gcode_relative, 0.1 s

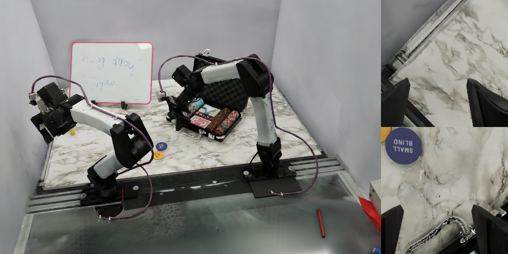R 275 29 87, -9 66 -75, 98 19 5, 74. L 167 478 169, 52 54 -66, 72 -70 -1, 61. Camera -797 143 928, 77 -13 -63, -17 -99 0

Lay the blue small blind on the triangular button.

T1 G91 G1 X-3.9 Y5.4 Z-0.4 A0.0 B0.1 C2.6 S73.8
T2 G91 G1 X0.0 Y0.0 Z0.0 A0.0 B0.0 C0.0 S62.0
